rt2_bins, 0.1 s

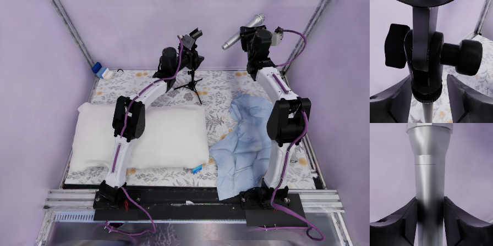R 657 -241 331, 99 -11 0, -5 -37 -93, 33. L 620 -39 235, 70 -71 3, -72 -70 2, 44. Camera -120 9 855, 51 2 -86, 1 -100 -2

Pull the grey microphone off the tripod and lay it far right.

0 124 121 120 116 134 135 255 128 128 128 129 127 128 75
